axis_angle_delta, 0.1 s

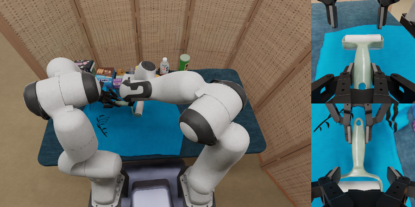R 416 132 191, 6 35 -93, 99 -11 3, 77. L 415 213 148, -9 -85 -52, -99 10 0, 27. Camera -186 -17 1094, 53 0 -85, 1 -100 0

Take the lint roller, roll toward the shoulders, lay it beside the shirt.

right position: -1.5 -4.7 3.6; rotation: 0.39 0.89 0.25 1.5; gripper: 7.7
left position: 0.8 1.1 -0.6; rotation: 0.42 -0.01 0.91 2.6; gripper: 0.0
